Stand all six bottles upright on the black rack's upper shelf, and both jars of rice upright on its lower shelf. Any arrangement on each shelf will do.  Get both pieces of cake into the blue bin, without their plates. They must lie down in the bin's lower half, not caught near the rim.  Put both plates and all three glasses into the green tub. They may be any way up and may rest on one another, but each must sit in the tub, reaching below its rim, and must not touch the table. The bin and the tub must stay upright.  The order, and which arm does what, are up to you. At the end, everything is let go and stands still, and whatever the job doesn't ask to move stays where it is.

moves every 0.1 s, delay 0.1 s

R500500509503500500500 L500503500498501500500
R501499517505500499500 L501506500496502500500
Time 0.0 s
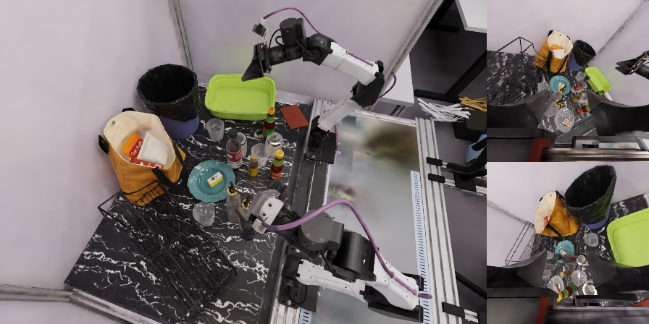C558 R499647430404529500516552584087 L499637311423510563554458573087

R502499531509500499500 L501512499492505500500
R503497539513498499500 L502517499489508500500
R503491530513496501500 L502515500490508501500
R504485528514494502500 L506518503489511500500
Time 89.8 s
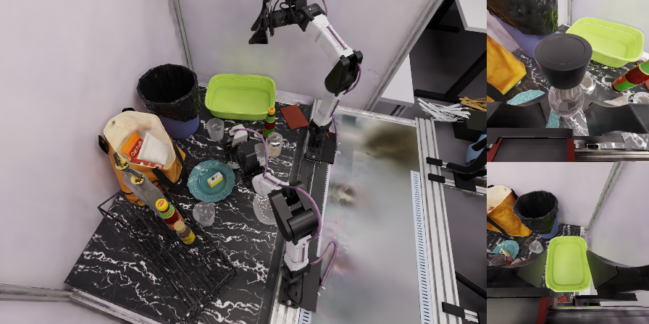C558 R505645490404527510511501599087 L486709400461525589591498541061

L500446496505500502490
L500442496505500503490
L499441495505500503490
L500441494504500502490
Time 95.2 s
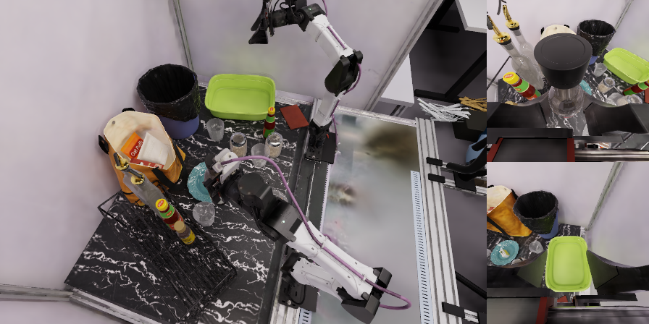C558 R505645490404527510511501599087 L473656331427520565566497575061

L508500469496498499490
L508499469496497499490
L505499461496495498490
L505500469496497498490
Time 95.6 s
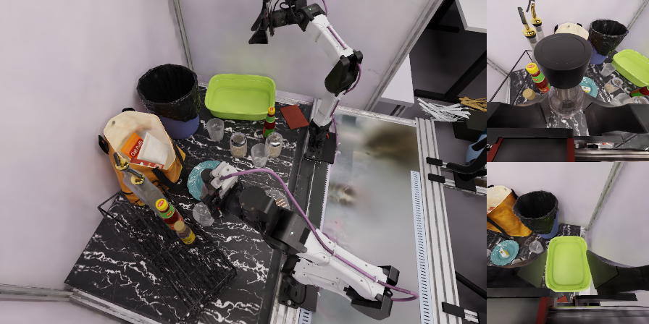C558 R505645490404527510511501599087 L472654319421520558558497581061

L506500471496497498490
L504502471496497497490
L501503464496494497490
L503504472496496497490
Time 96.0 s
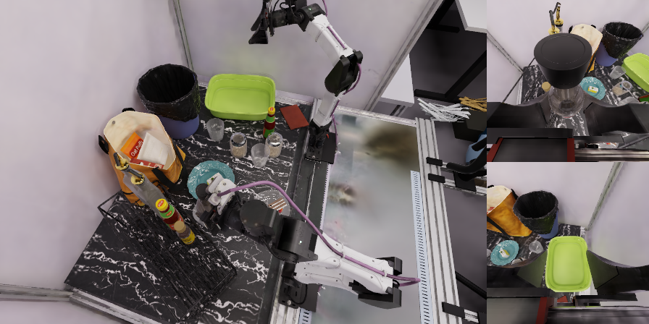C558 R505645490404527510511501599087 L470651307415520548549498587061

L501505476497498498490
L498507476497498498490
L496508476497498498490
L489512476497498498490
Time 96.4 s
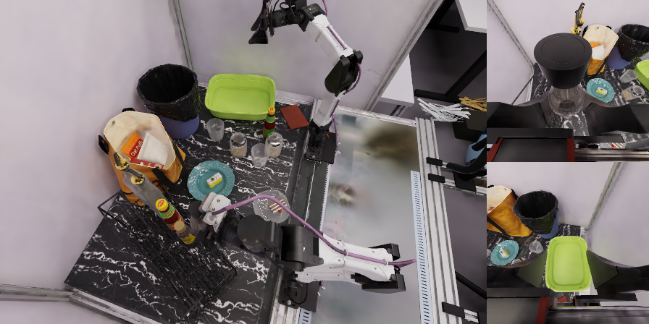C558 R505645490404527510511501599087 L467651296410520538539498592061

L484516483498501497490
L478524488498503498490
L474529492499503500490
L478539500499504501490
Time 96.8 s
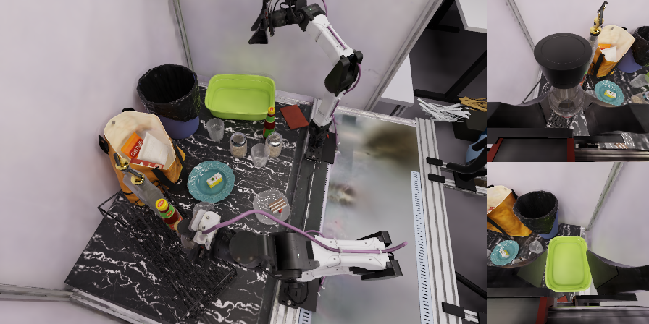C558 R505645490404527510511501599087 L461653289408521534534498594061

L484543503500503501490
L493530505500503502490
L498522505499503503490
L501516505499503503490
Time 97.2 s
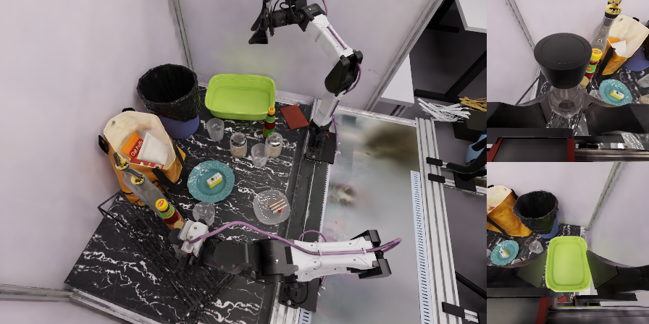C558 R505645490404527510511501599087 L456664289408522534534497594061

L503520505499503502490
L504522505
L504522505
L504520504
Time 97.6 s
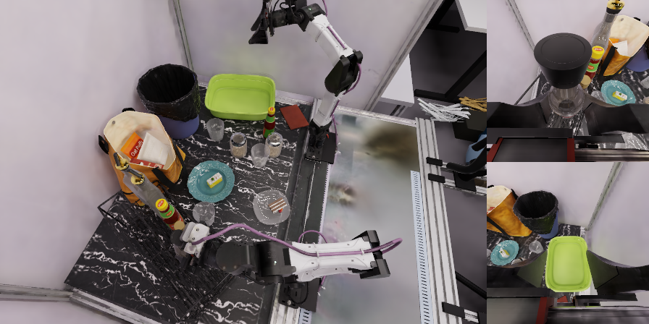C558 R505645490404527510511501599087 L456668289408520534534498594061

L504519504
L505519504
L505520505499503499490
L505518505
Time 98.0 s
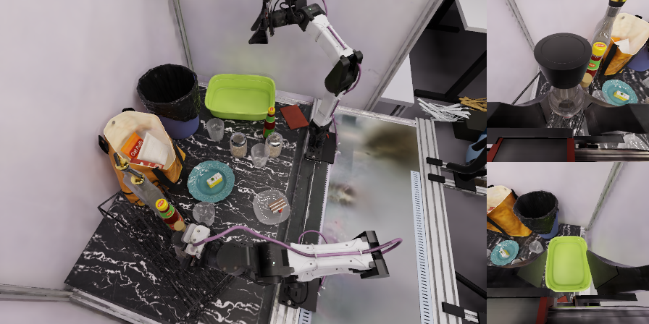C558 R505645490404527510511501599087 L456670289408519534534499594061

L505515505499503499490
L505512505499503499490
L505512504500503498490
L506513504500503498490
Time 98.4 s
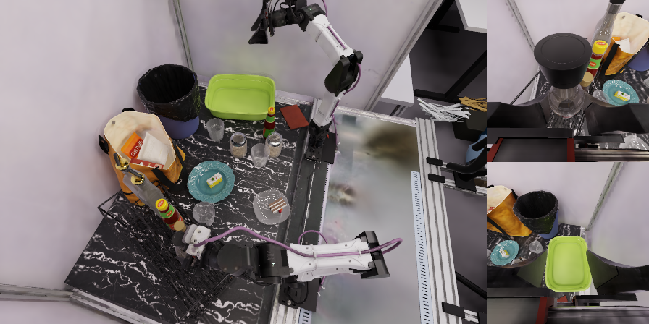C558 R505645490404527510511501599087 L455671289408518534534499594061

L506514505500503498490
L506512505499503498490
L504506504
L502502503
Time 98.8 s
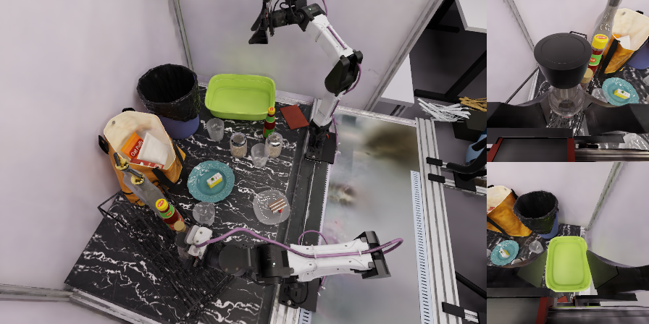C558 R505645490404527510511501599087 L457673289408519535535498593061

L501503501
L501503501
L500503500
L500503500
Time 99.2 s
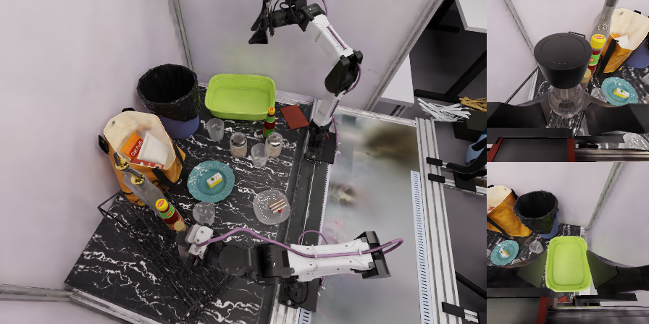C558 R505645490404527510511501599087 L457673290409519536536499593061

L500502500
L500503500
L500502500
L500502500
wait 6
L500502500501499499524
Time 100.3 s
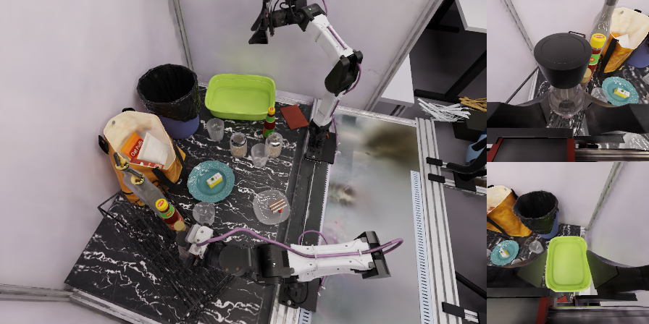C558 R505645490404527510511501599087 L457674290409519536536499593061

L500502500501499499524
L500502500501500499523
hold
hold
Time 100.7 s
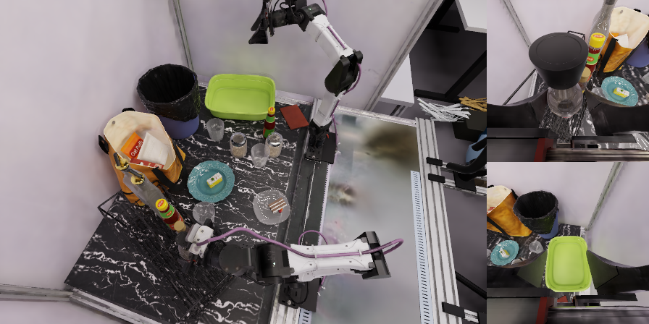C558 R505645490404527510511501599087 L457674290409520536537499593083

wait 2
L507500496
L514500494
L527500490
L536498488
L539499492499501500500
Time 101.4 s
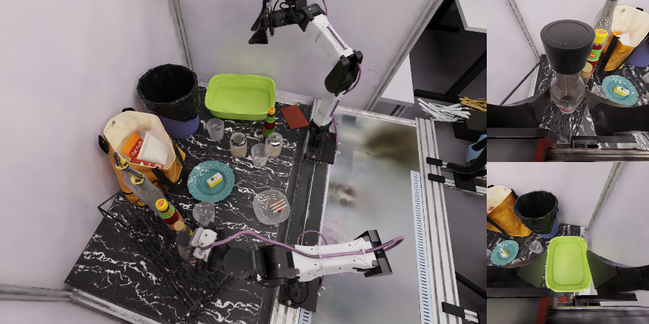C558 R505645490404527510511501599087 L462674286408520534534498594083

L537502498
L538509511498504496500
L540515517498504494500
L531514516498503494500
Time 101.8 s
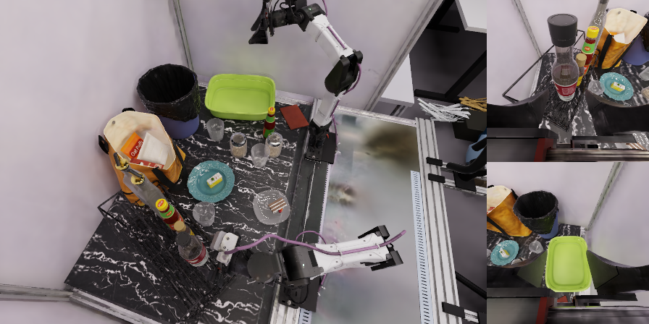C558 R505645490404527510511501599087 L474673287408519534535498594083

L528515521499506494500
L525515523499506494500
L523517525500507493500
L523514530500509495500
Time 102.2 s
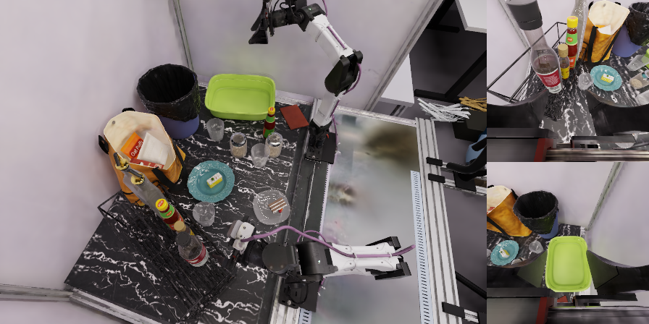C558 R505645490404527510511501599087 L483675296413522544545498589083

L519511531501510495500
L515511531501510495500
L511510534501510495500
L507508535501510496500
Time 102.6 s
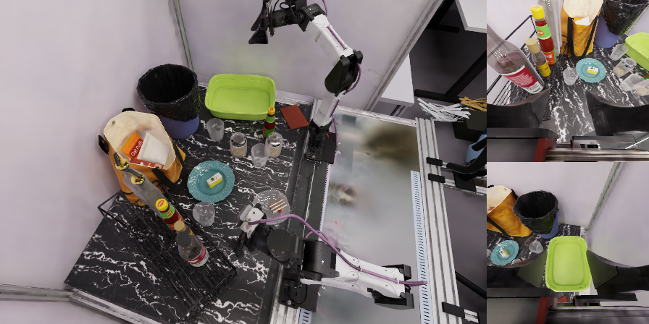C558 R505645490404527510511501599087 L490678307422525558559496581083

L504507538501510496500
L499506539501509496500
L497503541502509498500
L497501543503509499500
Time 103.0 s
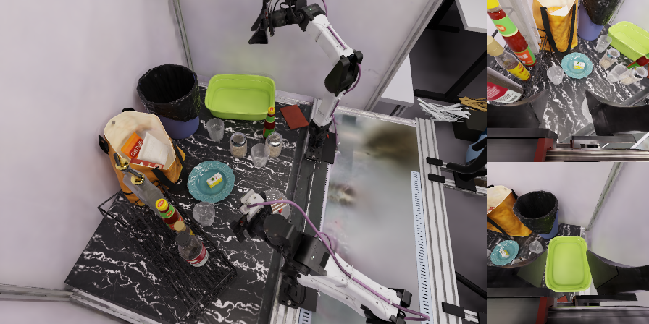C558 R505645490404527510511501599087 L493683321435532569571493570083

L496496531504505501500
L497495533504504501500
L498494535504504502500
L500496544504507501500
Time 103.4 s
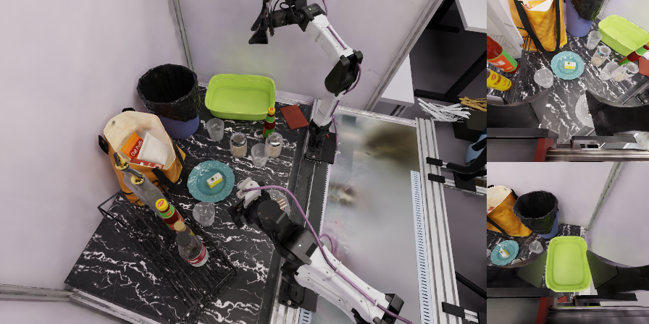C558 R505645490404527510511501599087 L495685331442533575577491563083

L497496534504505501500
L497494534504504502500
L500490536505504503500
L505489545506507503500
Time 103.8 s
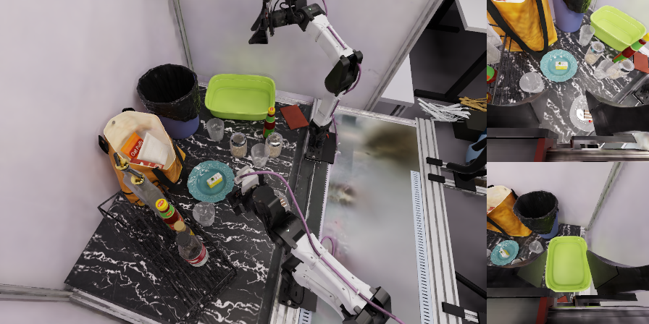C558 R505645490404527510511501599087 L496690342450538578582490557083

L501488535506504503500
L500485535507504503500
L501482538508504504500
L505481547508506504500
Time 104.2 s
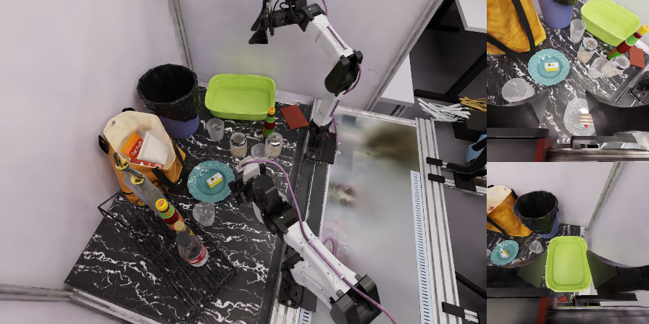C558 R505645490404527510511501599087 L499694352457540581586489551083

L502480539507504504500
L502480539508504504500
L504478540509504504500
L508481548509506504500
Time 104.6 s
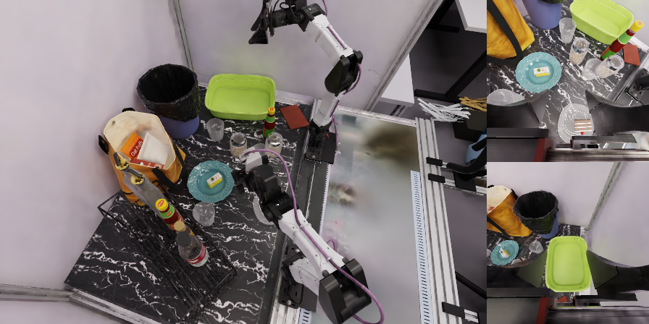C558 R505645490404527510511501599087 L502697362464541584589489544083

L505482539508504503500
L505482539508504503500
L506481540508504504500
L511482549508506504500
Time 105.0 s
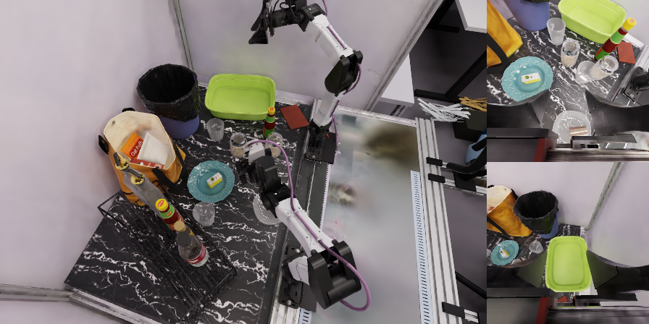C558 R505645490404527510511501599087 L507700374471541586592489537083

L508483540507504503500
L508484539507504503500
L509483540508504504500
L513485548508506504500
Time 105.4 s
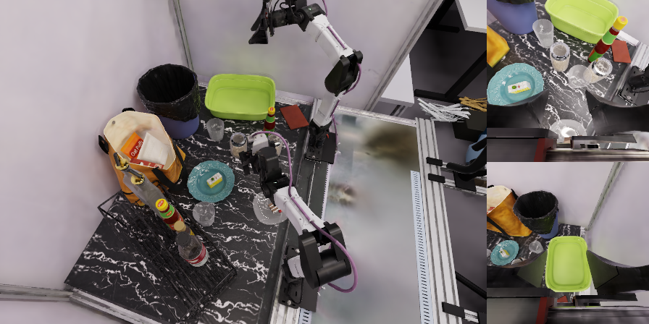C558 R505645490404527510511501599087 L510703383475542587594489532083

L510485539507504504500
L510486539507504504500
L511484540507504505500
L515486548508506505500
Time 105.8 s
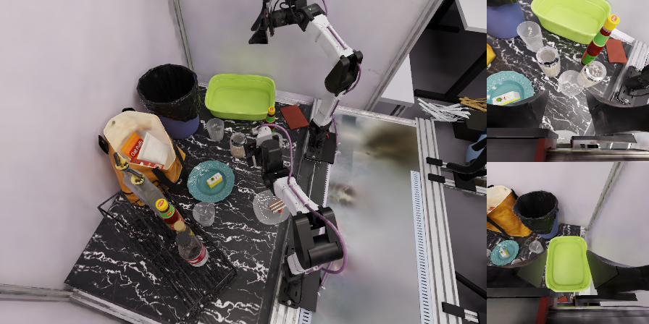C558 R505645490404527510511501599087 L515706392481542589596489526083

L511487539507505505500
L511489538506505505500
L512487540506505506500
L517486548507507506500
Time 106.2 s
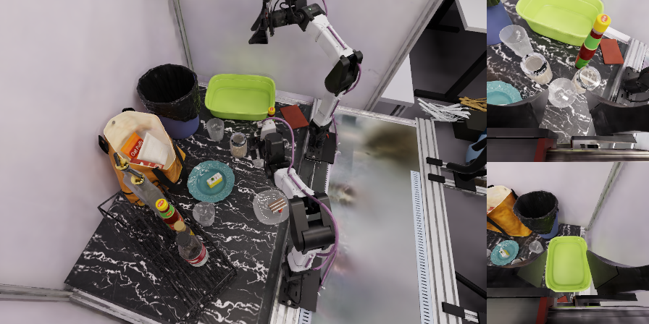C558 R505645490404527510511501599087 L520709402485542589597490521083

L514487538507505506500
L511490533506505506500
L508488529506504506500
L509484533507504506500
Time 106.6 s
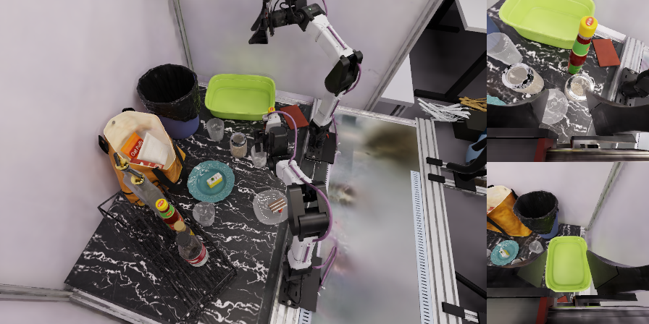C558 R505645490404527510511501599087 L525712411490542590599492515083

L510485531507504506500
L507485524506503505500
L505484521506502505500
L503483519506502504500
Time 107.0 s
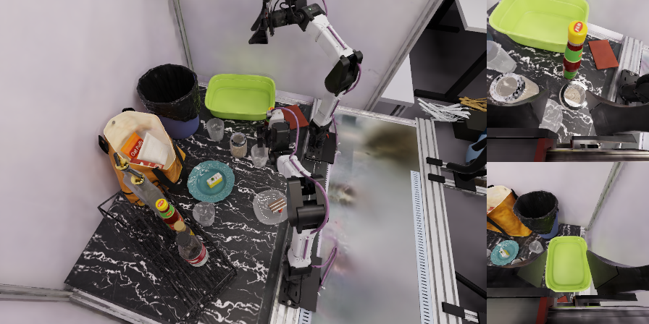C558 R505645490404527510511501599087 L528713416492542591599494511083

L504483520506502504500
L504485519506502504500
L505486518505502504500
L505486518505502504500
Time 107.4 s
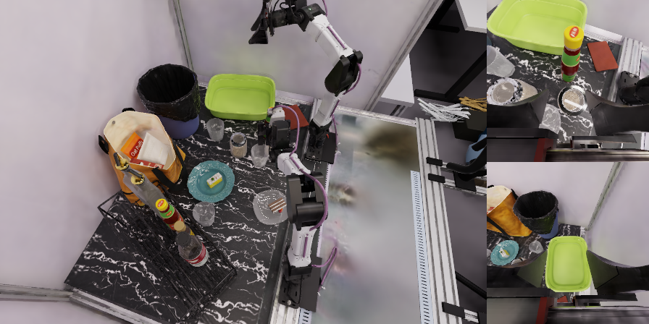C558 R505645490404527510511501599087 L529714419493541591599495510083

L504485518505502504500
L503484515505501504500
L501485512505501504500
L500486509505500503500
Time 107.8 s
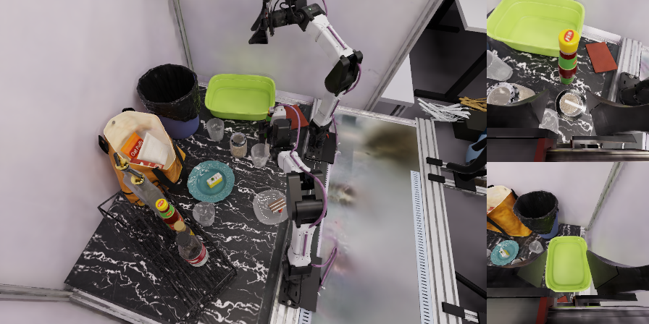C558 R505645490404527510511501599087 L530714421494541591600496508083

L500486509505500503500
L500486509505500503500
L500486509505500503500
L500486509504500503500
L499488507504500502500
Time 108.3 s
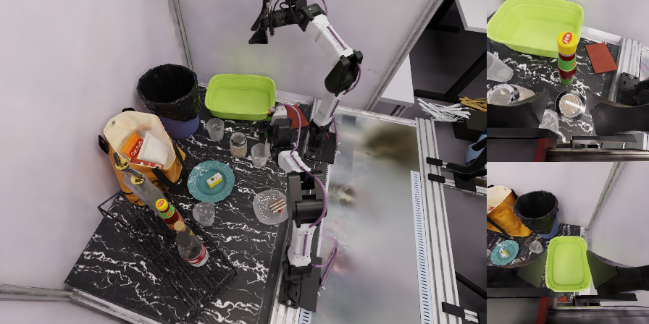C558 R505645490404527510511501599087 L530712422493539592600497508083

L499492504
L499498501
hold
hold
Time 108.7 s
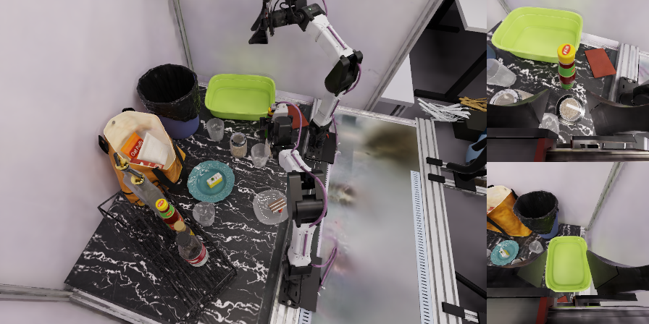C558 R505645490404527510511501599087 L530710423493536593600499508083

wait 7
L499503507
L498505514
L496507525
L495509529
L495508524
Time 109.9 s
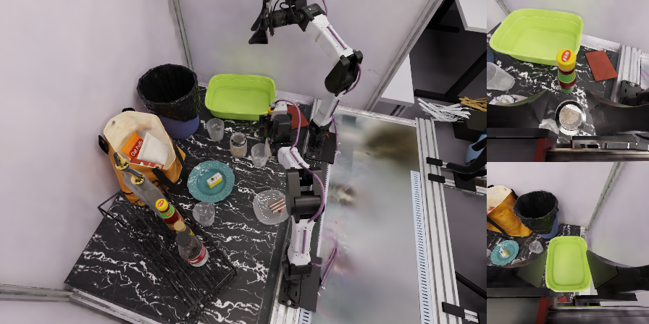C558 R505645490404527510511501599087 L530711430493535593600499508083

L497509519
L498508514
L499506513
L498506511
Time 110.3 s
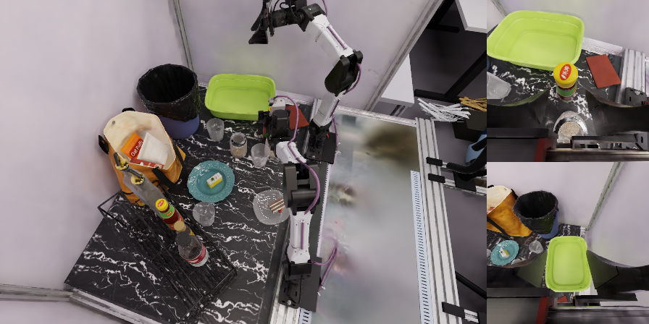C558 R505645490404527510511501599087 L529713437493535593600499508083

L498507509
L498505505
L499504504
L499504505
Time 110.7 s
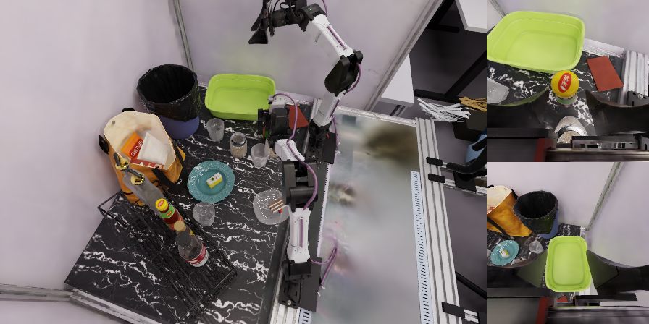C558 R505645490404527510511501599087 L529715439493535593600499508083

L499504507
L498505506
L499506503
L499505500
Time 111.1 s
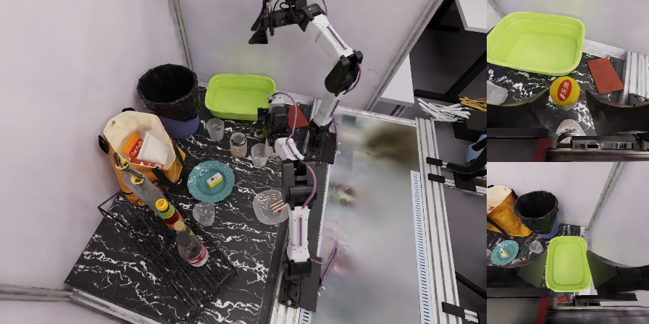C558 R505645490404527510511501599087 L529715441493535593600499508083

L500502499
hold
hold
hold
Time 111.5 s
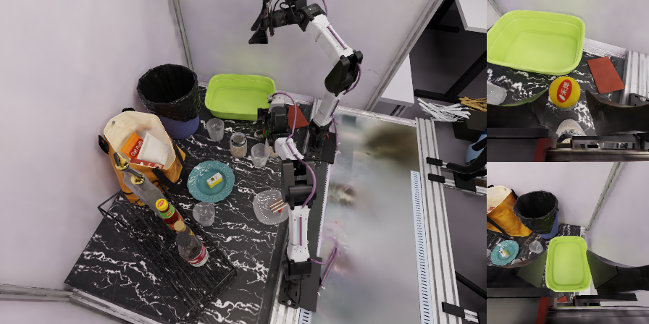C558 R505645490404527510511501599087 L529716441493536593600499508083

hold
hold
hold
hold
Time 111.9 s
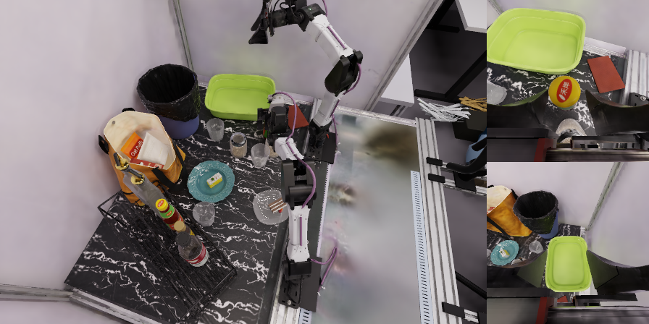C558 R505645490404527510511501599087 L529716441493537593600499508083

hold
hold
hold
L500499501500500500460
L500499501500500500460
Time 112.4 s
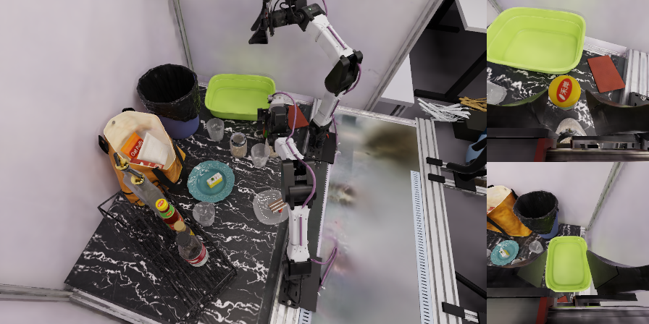C558 R505645490404527510511501599087 L529716441493537593600499508073

L499499501500500500460
L500501500500500500460
L500500500500500500460
L500500500500500500460
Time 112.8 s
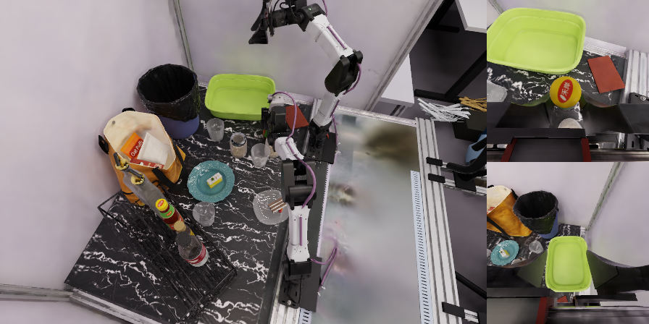C558 R505645490404527510511501599087 L529716441493537593600499508050

L500494500
L500489500
L500483500
L500477501
L500466501
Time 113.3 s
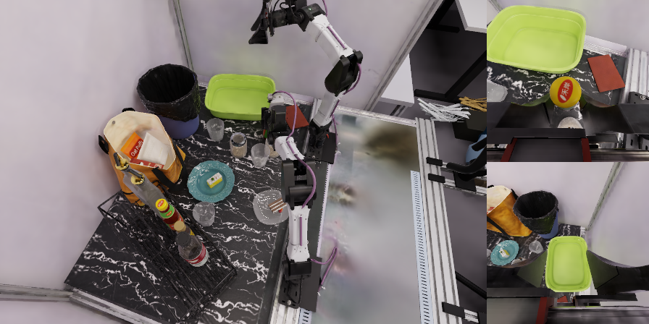C558 R505645490404527510511501599087 L529716441493540591600499508050

L500454502504500500490
L500435503506500500490
L500415505508500501490
L499417507511500501490
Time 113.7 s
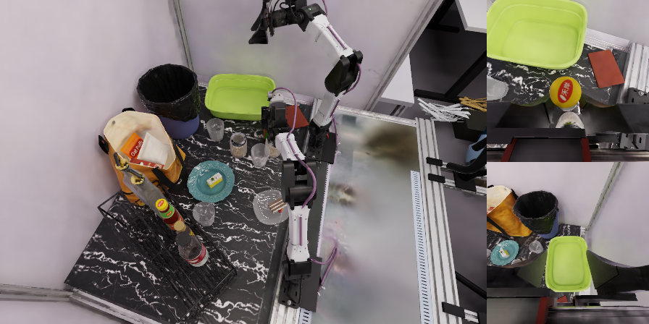C558 R505645490404527510511501599087 L529713439493547588600499508050

L499428507513500501490
L499430503512500501490
L499423499510499501490
L499420501512499501490
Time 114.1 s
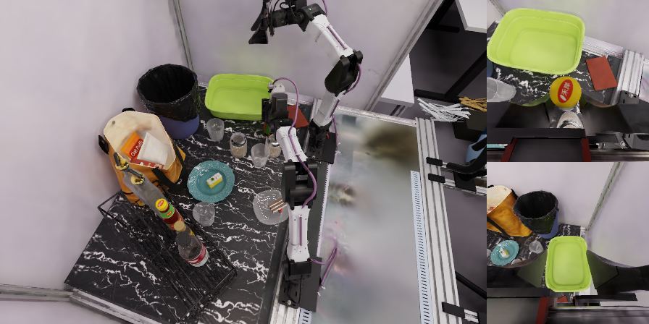C558 R505645490404527510511501599087 L529705440493548587600499508050

L499424505515499501490
L495433499514498502490
L491436491511496502490
L492435493512497502490
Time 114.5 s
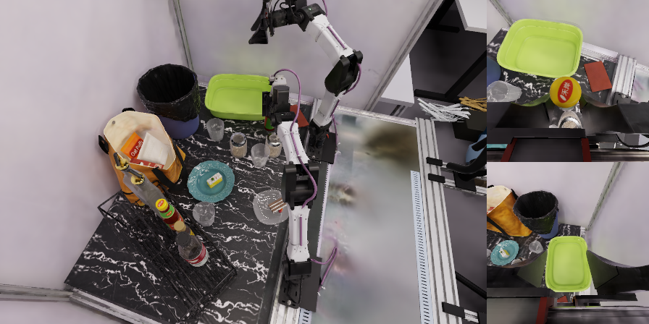C558 R505645490404527510511501599087 L529697440493547588600499509050

L492430496515497502490
L492429499517497502490
L493431500517497502490
L493431500517497502490
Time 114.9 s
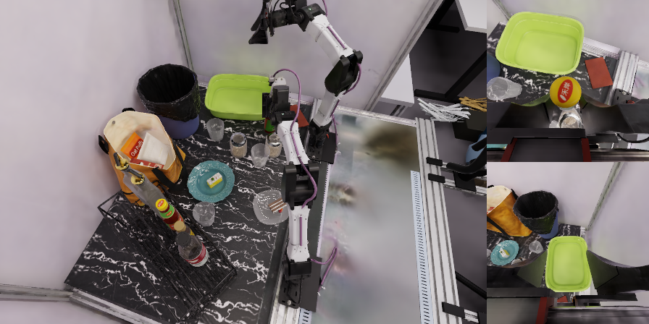C558 R505645490404527510511501599087 L528697439493549587600499509050

L493430500518497502490
L494432500517498502490
L495437500516498502490
L497449502514499501490
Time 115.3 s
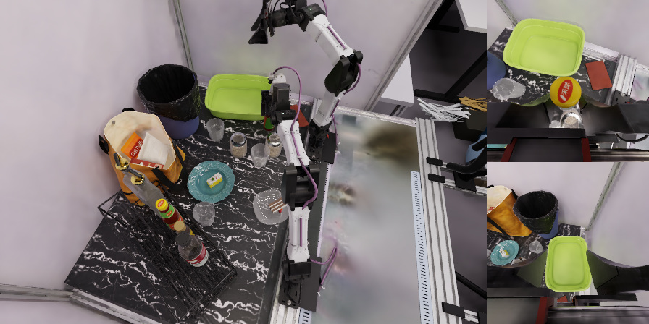C558 R505645490404527510511501599087 L527688439490543590599500511050

L500469503510500501490
L501493504504500500490
L502513503
L502522502495501499490
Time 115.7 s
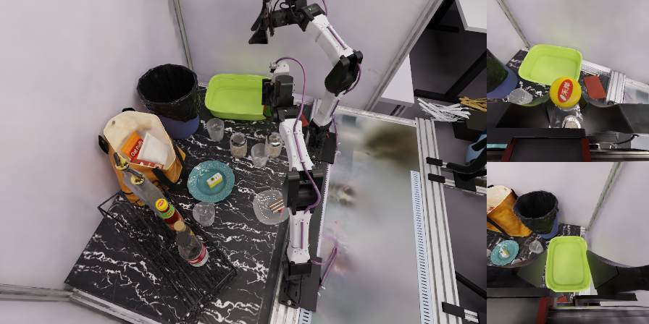C558 R505645490404527510511501599087 L526674439489531595599500512050

L502523502495501499490
L502523502495501499490
L502522502495501499490
L502522502495501499490
L502521502495501499490
L502520502495501499490
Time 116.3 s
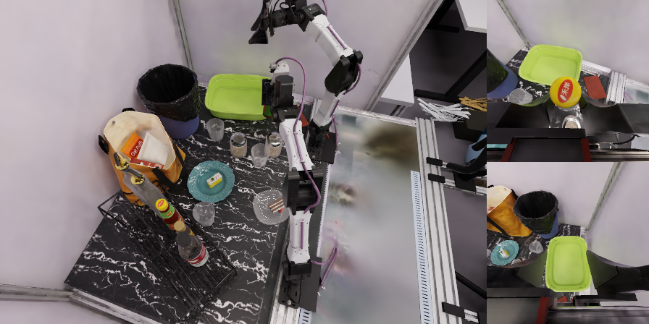C558 R505645490404527510511501599087 L526675439489531594599500512050

L501516501496500499490
L501509499
L501501498
L501495499
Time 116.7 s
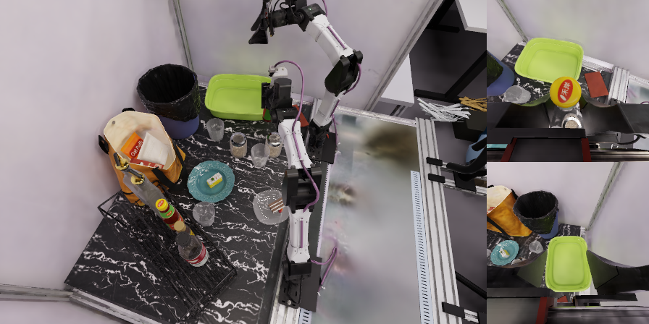C558 R505645490404527510511501599087 L526681440489536593599499512050

L500493499
L500493499
L500493499
L500493499
L500494499
L500494499
L500494499
L500494499
L496487494501499500490
L491481489502498500490
L483472477502495500490
L474463465502493500490
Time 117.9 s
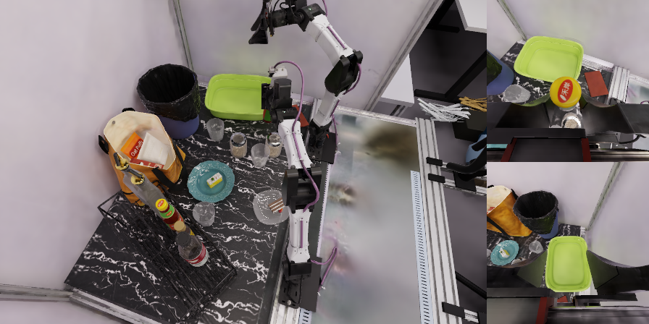C558 R505645490404527510511501599087 L526682439489537592599499512050

L469458456502492500490
L467455454503491500490
L469460455503492500490
L474472456501492500490
